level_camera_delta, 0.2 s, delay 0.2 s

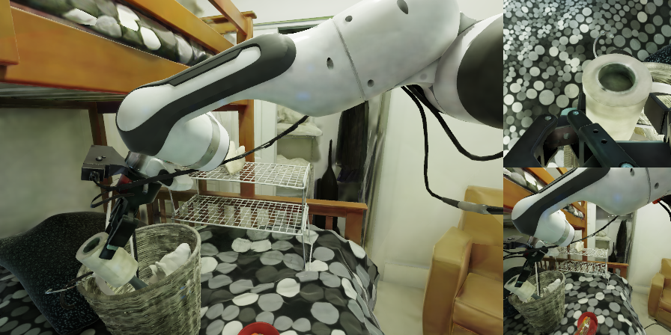R -286 254 437, -49 86 -15, -45 -11 88, 60. Camera 590, 0 22 98, 100 0 0

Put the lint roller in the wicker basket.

R496538535485518496459
